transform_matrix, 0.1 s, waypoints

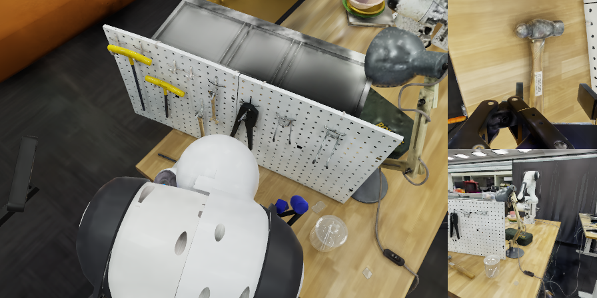R 405 242 114, 47 0 -88, 88 -3 47, 62. Camera 136 -16 1057, 35 33 -88, 70 -72 1
matrix: 0.027 0.880 0.475 0.405 1.000 -0.029 -0.003 0.242 0.011 0.475 -0.880 0.114; gripper: 0.062

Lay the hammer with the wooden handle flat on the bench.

matrix: 0.034 0.879 0.476 0.399 0.999 -0.032 -0.014 0.240 0.003 0.477 -0.879 0.123; gripper: 0.070
